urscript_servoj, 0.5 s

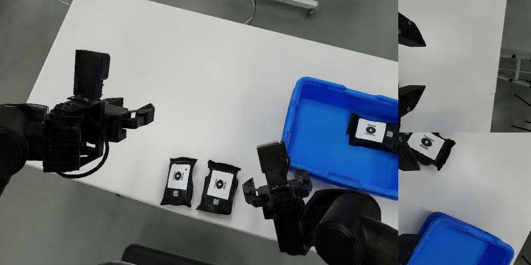R joints -42 -47 84 -113 -84 31 -57, 357 -121 143, 49 5 -87, 42 -89 19, 90. L joints 5 29 0 -128 87 65 56, 401 201 263, 57 -13 -81, -1 -99 15, 59. Camera 152 -1 1013, 29 8 -95, 25 -97 0
servoj([-0.7285, -0.8248, 1.4661, -1.9650, -1.4609, 0.5340, -0.9956]) # right
rq_move(32) # right
servoj([0.0794, 0.5118, 0.0026, -2.2290, 1.5120, 1.1372, 0.9699]) # left
rq_move(110) # left

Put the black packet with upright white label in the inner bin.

servoj([-0.5707, -0.6541, 1.4202, -1.9246, -1.5694, 0.3332, -1.2132]) # right
rq_move(108) # left
